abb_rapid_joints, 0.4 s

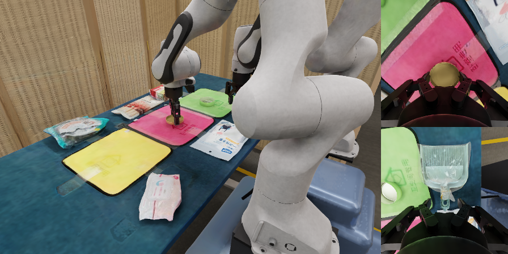R joints -33 -10 43 -168 21 159 44, 329 -226 66, -1 1 -100, -99 16 1, 74. L joints -44 32 17 -117 -16 145 70, 524 -14 25, -3 1 -100, -75 66 2, 74. Camera -68 691 520, 51 -70 -50, -81 -59 0
T_ROB_R: MoveAbsJ [-33.3,-10.1,43.0,-167.9,21.0,158.7,43.6], vmax, fine, tool0;
T_ROB_R: g_MoveTo 73.7;
T_ROB_L: MoveAbsJ [-43.6,31.5,16.6,-116.9,-15.7,144.9,69.9], vmax, fine, tool0;
T_ROB_L: g_MoveTo 74.5;

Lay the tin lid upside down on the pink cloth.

T_ROB_R: MoveAbsJ [-38.9,-3.5,45.6,-168.9,10.5,166.0,51.5], vmax, fine, tool0;
T_ROB_R: g_MoveTo 73.6;
T_ROB_L: MoveAbsJ [-43.8,32.0,16.5,-118.2,-16.4,147.9,69.4], vmax, fine, tool0;
T_ROB_L: g_MoveTo 34.5;
